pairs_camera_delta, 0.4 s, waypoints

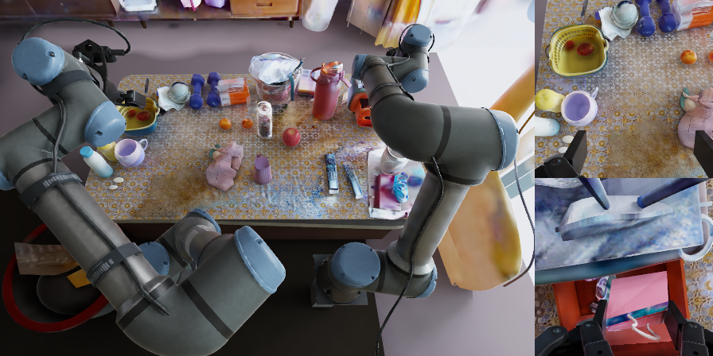R 464 -315 1173, 3 36 93, 99 13 -8, 51. L -382 -195 797, 0 -1 100, 100 2 0, 88. Camera 1019, 0 -49 -87

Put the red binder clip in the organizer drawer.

R: position x=+1 y=+13 z=+25 rotation rx=-0.1 ry=+0.0 rz=+0.0 grip=-40 | L: grip=+1
